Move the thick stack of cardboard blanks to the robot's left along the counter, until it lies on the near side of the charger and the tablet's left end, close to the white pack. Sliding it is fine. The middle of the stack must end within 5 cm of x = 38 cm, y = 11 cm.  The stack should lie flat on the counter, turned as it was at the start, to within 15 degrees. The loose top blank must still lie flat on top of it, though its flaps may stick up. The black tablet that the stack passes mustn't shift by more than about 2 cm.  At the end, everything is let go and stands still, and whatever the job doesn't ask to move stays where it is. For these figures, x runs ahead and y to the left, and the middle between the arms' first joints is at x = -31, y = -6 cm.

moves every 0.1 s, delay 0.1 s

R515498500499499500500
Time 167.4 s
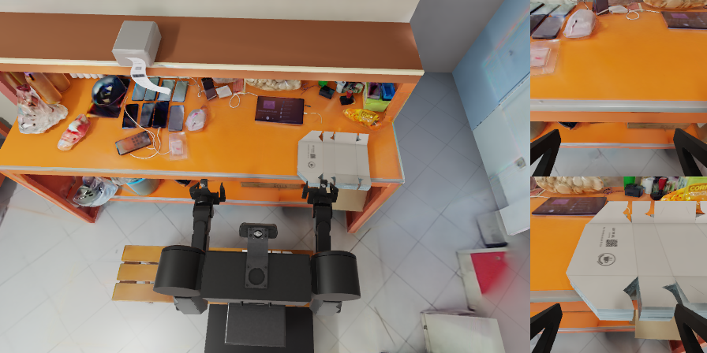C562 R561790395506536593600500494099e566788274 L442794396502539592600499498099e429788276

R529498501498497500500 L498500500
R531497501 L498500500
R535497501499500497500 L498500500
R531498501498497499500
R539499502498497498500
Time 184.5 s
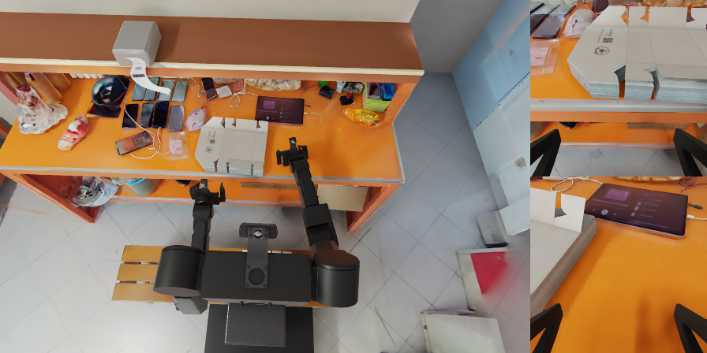C562 R530795443479550584597500524098e565774329 L442794396502539592600499498099e429788276

hold
hold
hold
hold
hold
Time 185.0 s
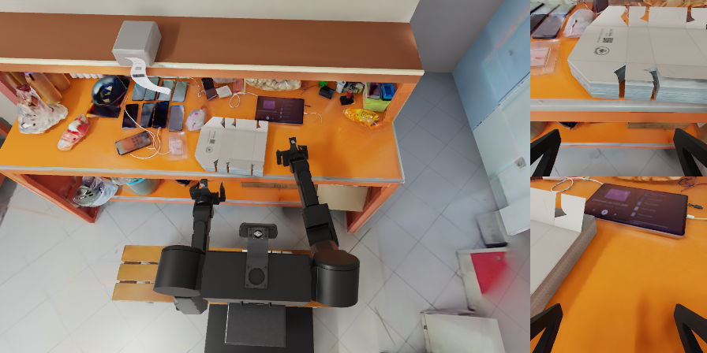C562 R529795443479550584597500524098e565774329 L442794396502539592600499498099e429788276

hold
hold
hold
hold
hold
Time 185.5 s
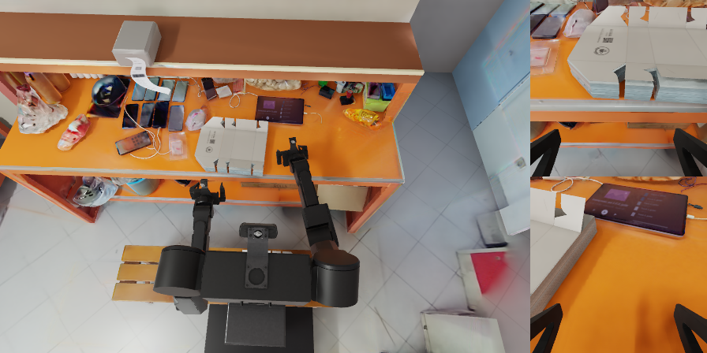C562 R530795443479550584597500524098e565774329 L442794396502539592600499498099e429788276

done
